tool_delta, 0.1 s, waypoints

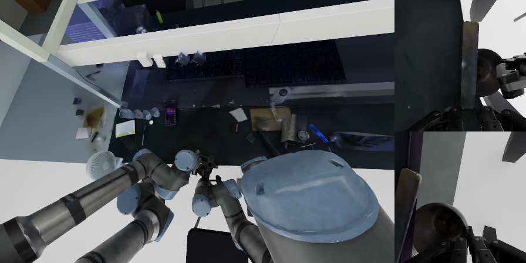R -88 833 -55, -4 96 29, 16 29 -94, 5. L -122 767 24, 0 100 0, -18 0 -98, 23. Camera 782, -16 95 26, 99 17 0

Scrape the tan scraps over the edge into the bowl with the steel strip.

R499501502501500500495 L500501500500500497499
